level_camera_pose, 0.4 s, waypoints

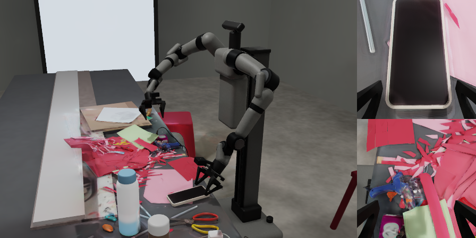R -127 659 1837, 22 77 -60, -94 -1 -35, 89. L 98 802 1356, -59 77 -25, -38 0 92, 89. Camera 841, 0 34 94, 100 0 0
R468665709522577440406499465089 L525701589441577475462500592089

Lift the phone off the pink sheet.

L523706588441577475461500592089
